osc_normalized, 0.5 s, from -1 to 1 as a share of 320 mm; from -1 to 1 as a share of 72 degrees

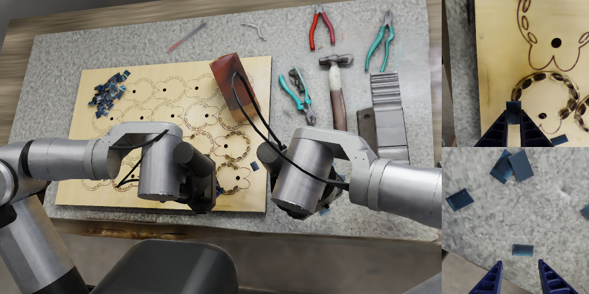R 259 -182 47, 0 0 -100, 60 -80 0, 36. L 279 48 68, 0 1 -100, 100 10 1, 13. Camera 143 -203 870, 28 29 -92, 8 -96 -27

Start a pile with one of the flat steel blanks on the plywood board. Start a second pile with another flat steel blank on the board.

[-0.017, -0.021, -0.019, -0.002, 0.002, -0.058, 0.29, -0.029, -0.160, -0.038, 0.000, 0.000, 0.000, 1.00]
